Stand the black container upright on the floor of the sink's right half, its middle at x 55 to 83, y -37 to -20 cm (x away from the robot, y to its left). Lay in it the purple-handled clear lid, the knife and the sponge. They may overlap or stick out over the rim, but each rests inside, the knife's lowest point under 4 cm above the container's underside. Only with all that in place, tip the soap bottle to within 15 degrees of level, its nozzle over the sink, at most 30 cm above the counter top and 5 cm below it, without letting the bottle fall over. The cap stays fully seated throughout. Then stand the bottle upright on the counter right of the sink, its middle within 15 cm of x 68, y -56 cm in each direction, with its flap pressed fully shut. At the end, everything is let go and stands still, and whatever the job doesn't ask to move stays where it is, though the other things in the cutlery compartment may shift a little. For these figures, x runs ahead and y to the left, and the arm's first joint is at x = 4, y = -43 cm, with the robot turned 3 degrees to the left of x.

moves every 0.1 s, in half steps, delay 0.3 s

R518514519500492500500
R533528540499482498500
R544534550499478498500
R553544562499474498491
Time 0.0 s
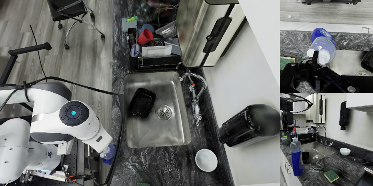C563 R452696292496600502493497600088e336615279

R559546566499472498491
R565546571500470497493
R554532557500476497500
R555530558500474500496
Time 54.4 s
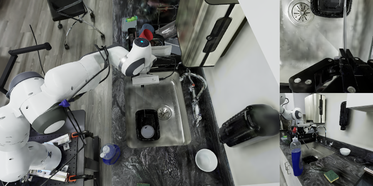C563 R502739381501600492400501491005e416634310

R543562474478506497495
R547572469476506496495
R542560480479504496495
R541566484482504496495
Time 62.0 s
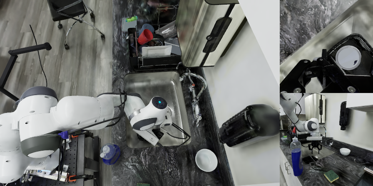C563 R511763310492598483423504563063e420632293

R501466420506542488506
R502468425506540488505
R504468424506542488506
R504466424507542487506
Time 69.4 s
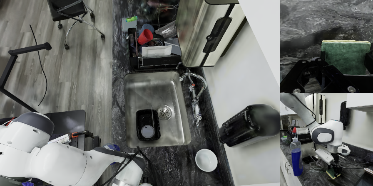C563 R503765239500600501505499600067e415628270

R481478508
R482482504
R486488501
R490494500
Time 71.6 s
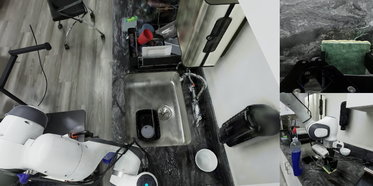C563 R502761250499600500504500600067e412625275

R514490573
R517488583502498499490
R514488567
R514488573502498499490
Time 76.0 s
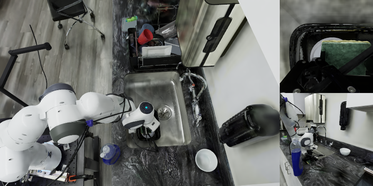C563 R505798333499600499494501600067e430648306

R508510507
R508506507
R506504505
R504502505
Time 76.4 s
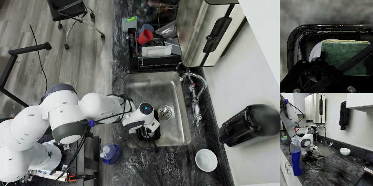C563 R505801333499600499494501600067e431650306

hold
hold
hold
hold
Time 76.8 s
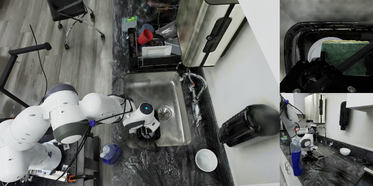C563 R506801334500600499494501600067e431651307

hold
R499500498501500502521
R499500498501500502521
R499500498501498502521
R499500498500498500514
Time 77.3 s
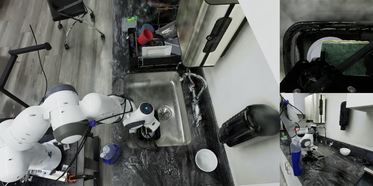C563 R506801334500600499495501600067e431651307

R500500500500498500505
hold
hold
hold
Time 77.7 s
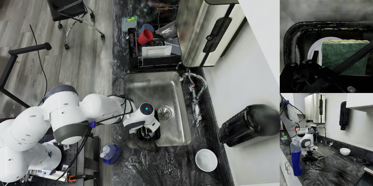C563 R506801334500600500495500600088e432651306

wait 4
R499470498
R499442498
R497406500
R492378496498502501500
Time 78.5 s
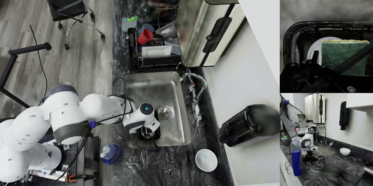C563 R506801334500600500494500600088e431650306

R477354493494510502500
R460342491490516503500
R445334487484526502500
R433332486478534502500
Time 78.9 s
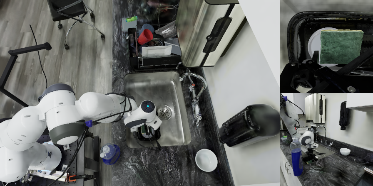C563 R509792335502600501494500600088e429646305

R424332483474540500500
R431378483482532499500
R430382478480534498500
R423390466479538493500
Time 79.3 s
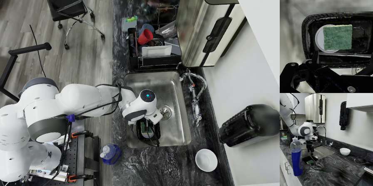C563 R508773335502600496502504600088e420635305

R417386458476544488500
R404388455475546481500
R395394453476546478500
R388408448476546476500
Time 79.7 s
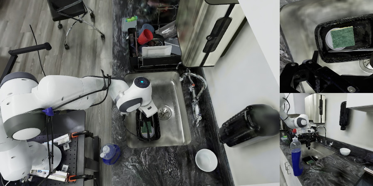C563 R502755334502599486517514597088e408626304

R387422443476546473500
R387434439479544470500
R388444438479542470500
R411460450487530477500
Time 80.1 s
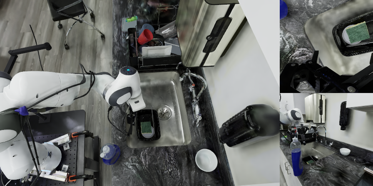C563 R492740329509595470542524588088e394617300

R412460452487530477500
R411458450485532474500
R425466459487526480500
R418462460486528478500
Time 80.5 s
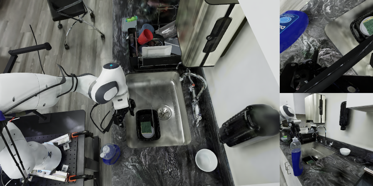C563 R480733322515589458559526576088e384613293

R413458453485530474500
R428464460487526477500
R423466453488520474500
R419466444487518470500
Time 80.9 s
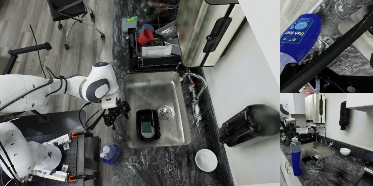C563 R472729316518584449571524566088e377611289

R423470446488514471500
R424476445491506469500
R431480447494500469500
R435484446498498471500
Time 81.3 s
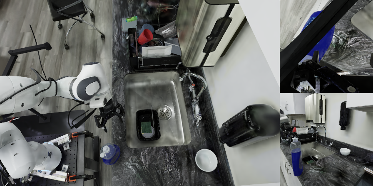C563 R464725311523577441580520556088e371610285

R442486451498496474500
R453488463501496482500
R461490469502496483500
R466492473502496486500
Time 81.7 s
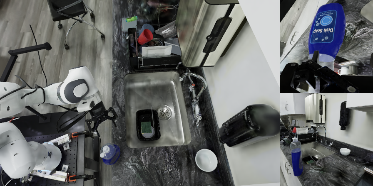C563 R457723305532571437583512555088e362610279

R469494476502496486500
R470496478502496486500
R471498479502496486500
R472498481503496485500
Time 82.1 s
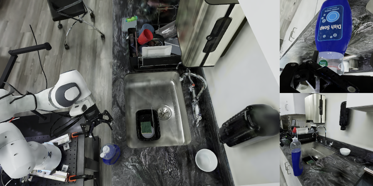C563 R454722301538567437582507557088e356610274

R475498484503496488500
R480498488505496491500
R484498492505498494500
R486500495506498495500
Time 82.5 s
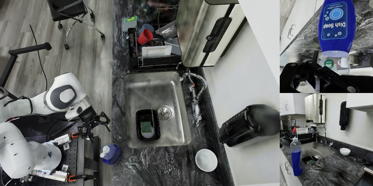C563 R451722298543564436581504558088e352611271

R488500497505498496500
R489502499505498496500
R490500497
R492500499
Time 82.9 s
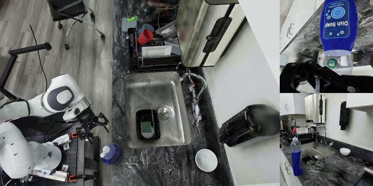C563 R450722297544564437581502559088e350612269

R496500501
hold
hold
hold
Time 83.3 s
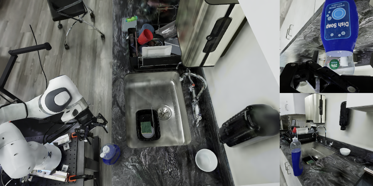C563 R449722297546564438580500559088e348613267

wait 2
R516508482
R530514464
R543522444
R547526436
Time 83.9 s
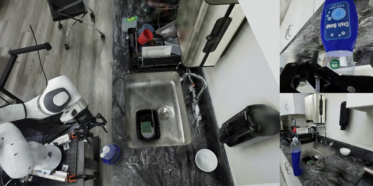C563 R449721297546564439580499560088e347613266

R543526438
R530522457
R525518463
R521514468
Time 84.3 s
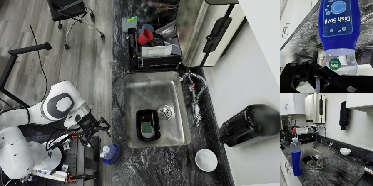C563 R454723291548564439580498561088e348613267

R523512467
R521512468
R519510472
R518510474
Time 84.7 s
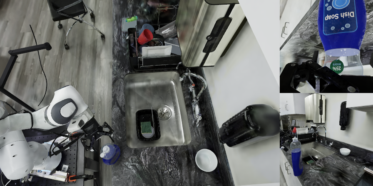C563 R457725287547564439580499560088e349612268

R519508475
R520508474
R517508476
R515506481
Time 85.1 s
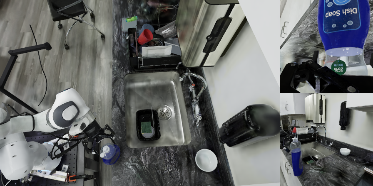C563 R459726283547564439580499560088e349612269

R513504485
R511504489
R511504489
R511504489
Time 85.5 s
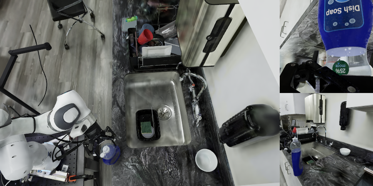C563 R460726281547564439580499560088e350612269

R511502491
R509500495
R506500498
hold
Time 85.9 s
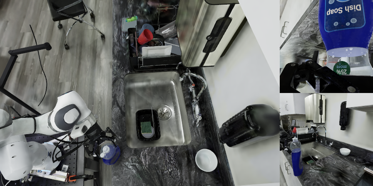C563 R461727281547564439580499560088e350612269

hold
hold
hold
hold
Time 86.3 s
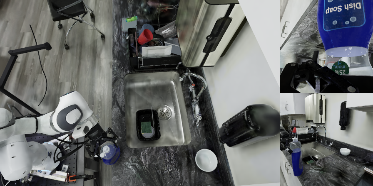C563 R462727280546564438581500559088e352611271

R498498501500500500460
R498498501500500500460
R498498501500500500460
R498498501500500500460
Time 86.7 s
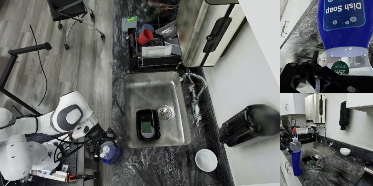C563 R462727280546564438580500560088e352611271

R497500500500502500460
R497500500500502500460
R496500498500502500460
R496500498500502500460
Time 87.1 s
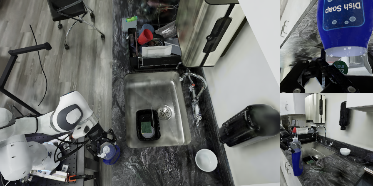C563 R462727280546564438580500560065e352611271

R496500498
R496500498
R496500498
R496500498
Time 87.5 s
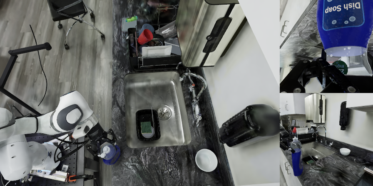C563 R462727280546564439580500560064e352611271

R501480502
R507462502
R534442511503492500490
R564422521504482502490
R593416529506474501490
R611418535508468501490
R615426534508466501490
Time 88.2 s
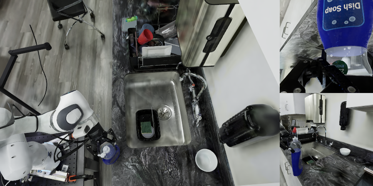C563 R462726280544566439581501559064e352611271

R618436535506464501490
R621444532506464501490
R625448534503462500490
R601454525500472497490
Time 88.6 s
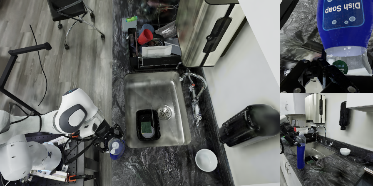C563 R474719286549571450571500570064e353611270

R604454526500472497490
R607454531502468499490
R618450538504464499490
R598454528503474498490
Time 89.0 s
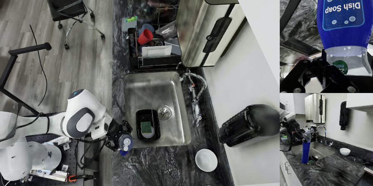C563 R486716290553575460561498579063e358611271

R600454531503474498490
R602454537504470499490
R613452544506466501490
R621450545507464499490
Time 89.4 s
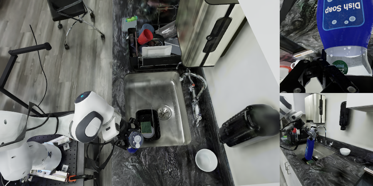C563 R497714293556577470550497587063e365610274

R626448549507462499490
R618452548506466498490
R618452550506466498490
R616452554508464497490
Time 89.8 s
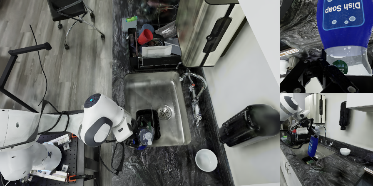C563 R508712297557580482538495593063e373610277

R613454557512466496490
R607456556515468493490
R596460555518472491490
R584464556523476490490
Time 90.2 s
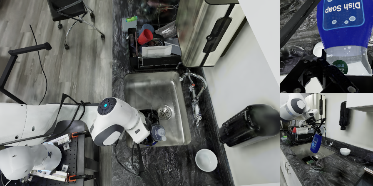C563 R521710302555583495523490597063e382611282

R575468561529480488490
R567470560534482489490
R557474560540486489490
R548478559545488490490
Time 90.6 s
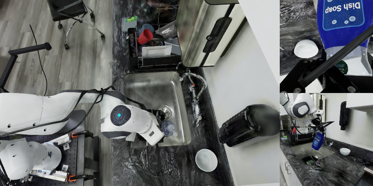C563 R530709308554583512512478597063e389613288

R539478561548490490490
R534478560551492491490
R527476560553494489490
R524476560554496491490
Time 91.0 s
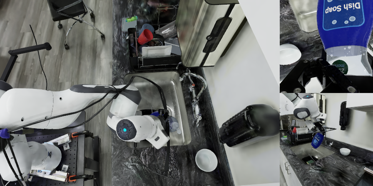C563 R534711314555578529506461592063e394615291

R518478559554498491490
R514478557555500493490
R513480556557502491490
R510482555558502493490
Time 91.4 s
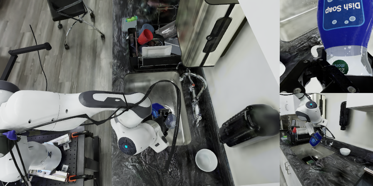C563 R535714322555566551503437578063e399617290

R505482555559502495490
R498484552559502495490
R494484551559502495490
R492484549558502496490
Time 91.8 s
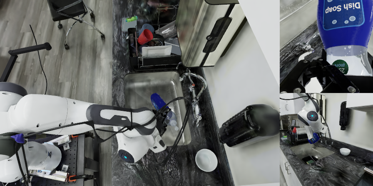C563 R535717329557549566502419559063e403619290

R494478538546500497490
R496474534542500498490
R497470532540500497490
R497466532540500497490
